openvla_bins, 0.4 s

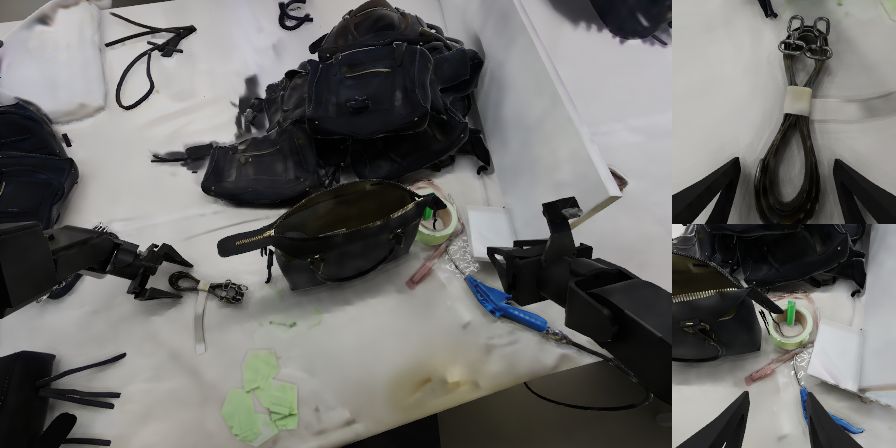R 266 41 466, -17 -30 94, 97 -21 12, 43. L -352 129 685, 72 40 57, -9 86 -49, 71. Base. Camera 675, -1 -49 -87

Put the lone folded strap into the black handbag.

128 128 128 128 128 128 111 128 128 128 128 128 128 74 128 128 128
